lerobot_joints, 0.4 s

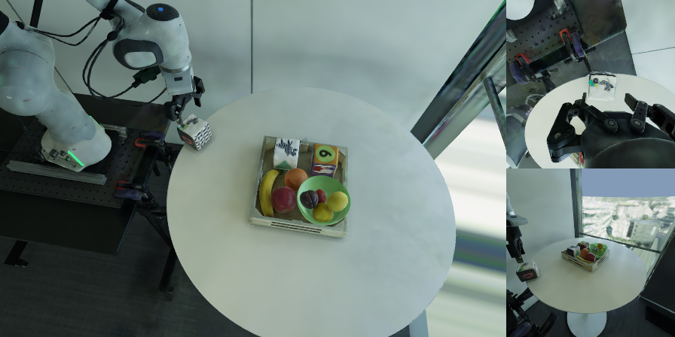R joints 24 -14 -3 -165 -3 151 48, 330 124 131, 0 0 -100, 40 92 -1, 88. Camera 638 -479 874, -8 51 -86, 99 17 1
{"j1.pos": 24.0, "j2.pos": -14.0, "j3.pos": -3.3, "j4.pos": -164.8, "j5.pos": -2.5, "j6.pos": 150.8, "j7.pos": 47.6, "grip.pos": 100}

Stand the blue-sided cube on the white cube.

{"j1.pos": 24.2, "j2.pos": -5.3, "j3.pos": -3.7, "j4.pos": -164.6, "j5.pos": -1.2, "j6.pos": 159.6, "j7.pos": 47.1, "grip.pos": 100}
